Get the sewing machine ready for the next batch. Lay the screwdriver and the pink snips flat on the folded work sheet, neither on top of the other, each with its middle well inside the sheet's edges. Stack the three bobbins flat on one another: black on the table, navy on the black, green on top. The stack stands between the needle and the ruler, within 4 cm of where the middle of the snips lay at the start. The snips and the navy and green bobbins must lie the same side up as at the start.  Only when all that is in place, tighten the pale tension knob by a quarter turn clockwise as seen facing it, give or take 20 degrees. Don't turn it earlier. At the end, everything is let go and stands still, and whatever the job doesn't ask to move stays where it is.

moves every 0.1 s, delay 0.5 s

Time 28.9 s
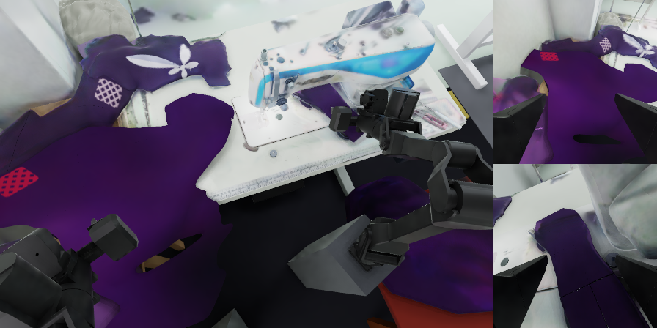C568 R571681365468560573594529518085 L429622268453564562580500561086

R513502498499505500500
R516502497499505500500
R515502497500504501500
R514502497500504501500
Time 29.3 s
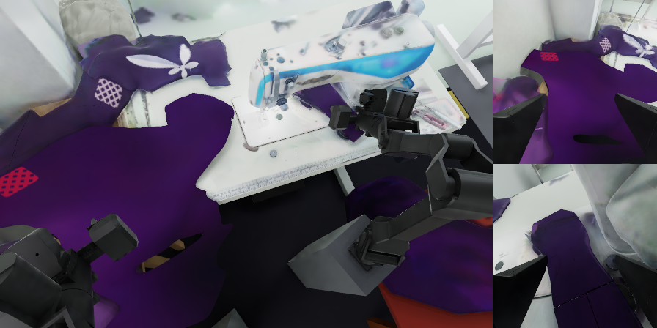C568 R572682367468558575594529517085 L429621268453563562580500561086

R515502497500505500500
R514502496499505500500
R515502496499504500500
R515502496499504500500
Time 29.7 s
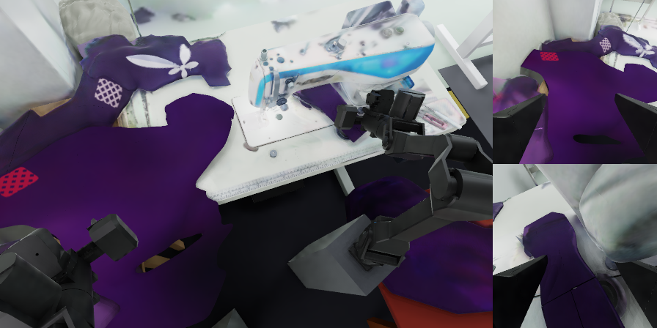C568 R578682366473558577595529511085 L429621268453563562580500561086

R514502496500504500500
R511502497500504500500
R508501497499503501500
R505500498
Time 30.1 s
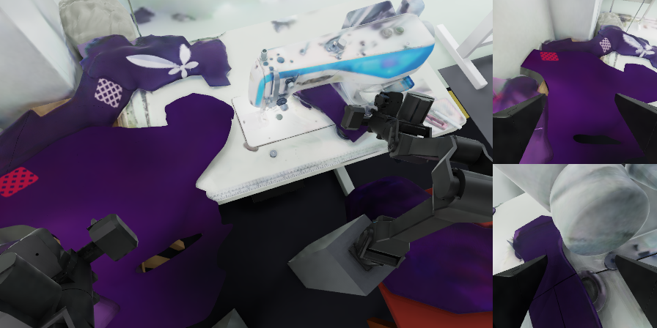C568 R583682365477558578596529507085 L429621268453563562580500561086

R503498499
R503495497500500498494
R506492495500500495494
R512494492499498490478
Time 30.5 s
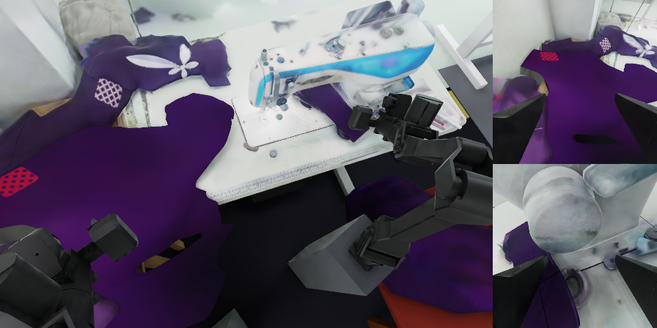C568 R588682364481558579596529502085 L429621268453563562580500561086

R516496491499497486484
R517500497500495484470
R516505503499494484489
R511507506499494488482
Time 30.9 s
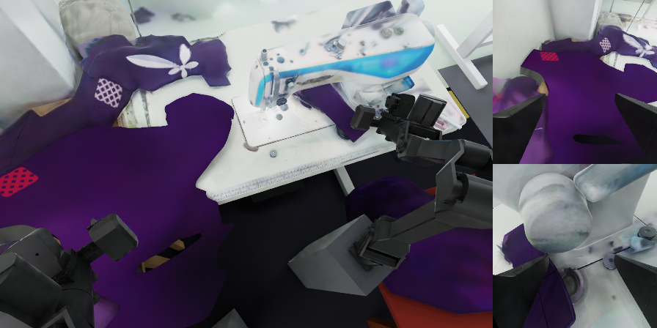C568 R589680363483559579596527501076 L429621268453563562580500561086

R507506507499496492500
R503504504499498497494
R501501502500499499506
hold
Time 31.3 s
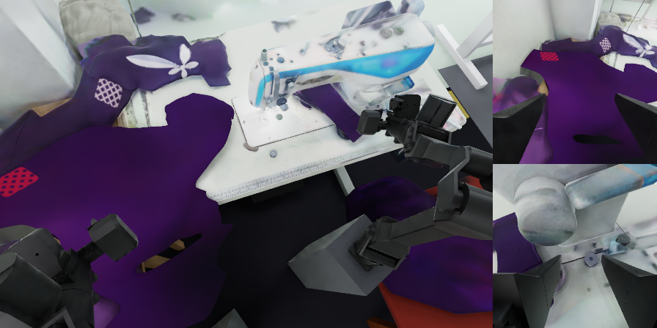C568 R596680362490562578599507508030 L429621268453563562580500561086

hold
hold
hold
R500503500
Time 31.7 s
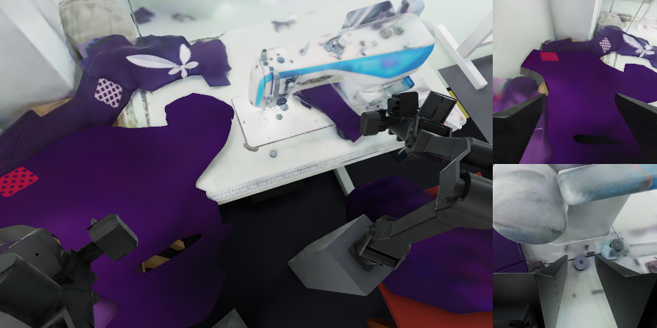C568 R598682363491564576599500512030 L429621268453563562580500561086

R500505500
R500507501
R501509502
R500509502
R500508502
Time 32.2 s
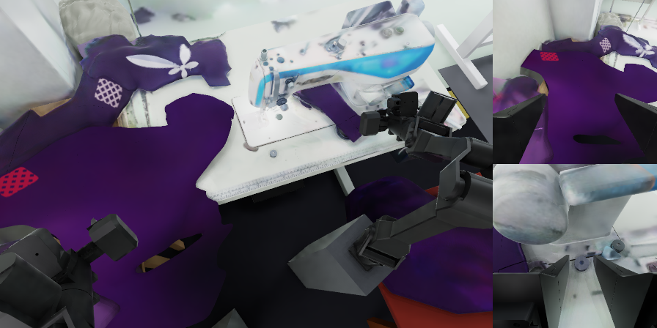C568 R598682364491564577599500512030 L429621268453563562580500561086

R500504502
R500503501
R501502501500501500484
R500501500500500500484
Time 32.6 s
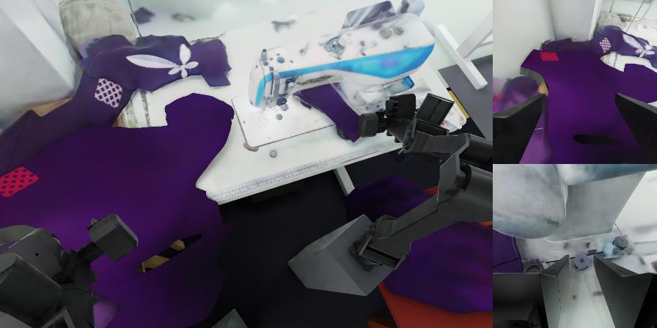C568 R598685364491564577599500512030 L429621268453563562580500561086

R500500501500500500494
R500501500
hold
hold
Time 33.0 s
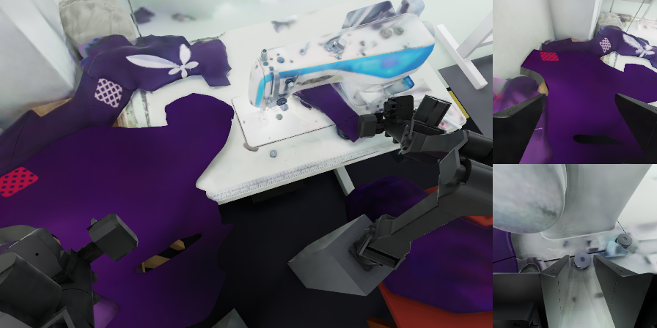C568 R598687364491564577599500512020 L429621268453563562580500561086

R501500500500500500507
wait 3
R500497499
R500495498
R499489495
R497482493
R486481487
R477482483498500500500
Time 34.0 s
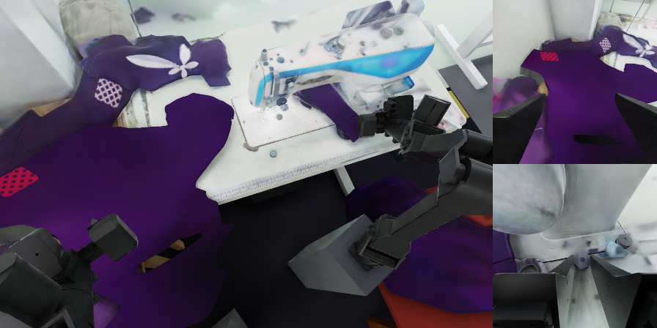C568 R598687365491564576599500512018 L429621268453563562580500561086

R460487479498497500500
R449493478498495500500
R440498477498492500500
R437499478499490500500
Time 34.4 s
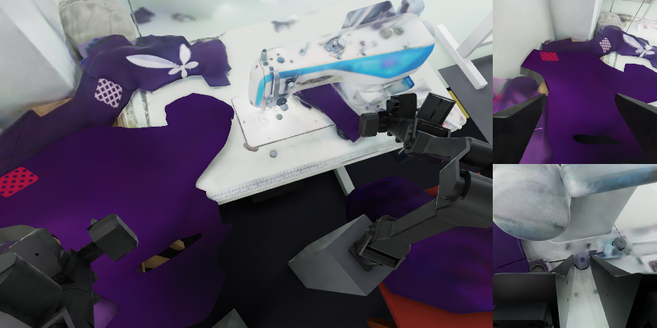C568 R596681362491563577599500512018 L429621268453563562580500561086

R436500478500488500500
R436500478500487500500
R436500478500486501500
R436500477500485501500
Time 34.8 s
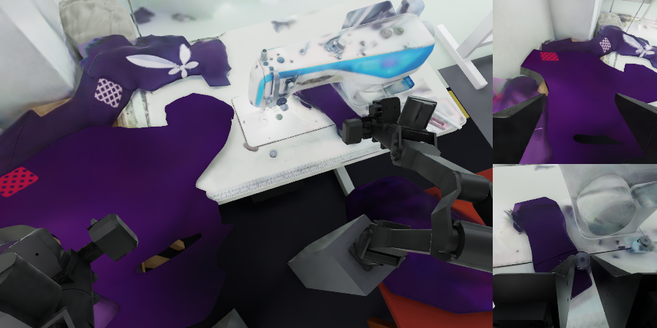C568 R576677353485566574598500519018 L429621268453563562580500561086

R438500479501486501500
R440501480501488501500
R449500485501491501500
R457501487501493502500
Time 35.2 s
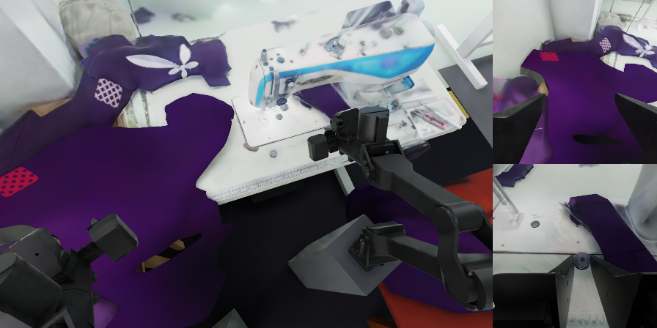C568 R550677344472566570593500537018 L429621268453563562580500561086

R472502493501497501500
R482502496501499501500
R493501499
R498500499
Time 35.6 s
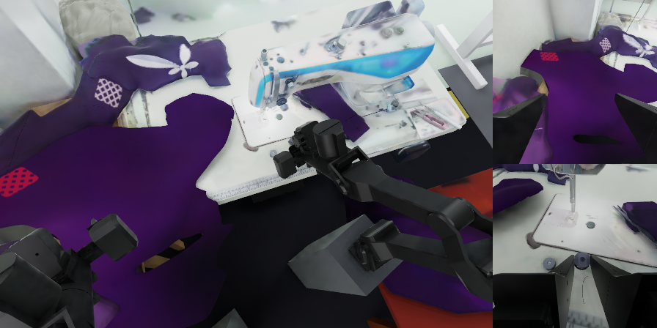C568 R527677336459565564585500553018 L429621268453563562580500561086

hold
hold
hold
hold
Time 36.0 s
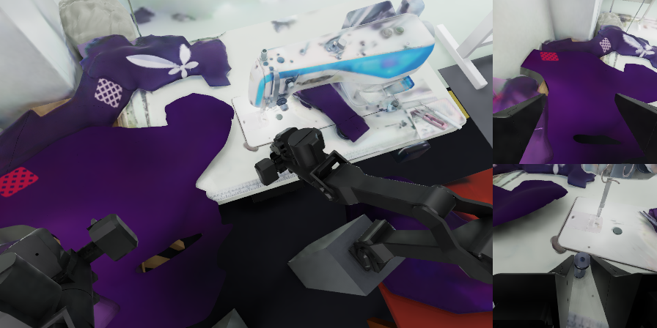C568 R518678334456563564583500556018 L429621268453563562580500561086

R501503500
R501506499
R502512498
R502516498
R501513498
R500510499
R500506499
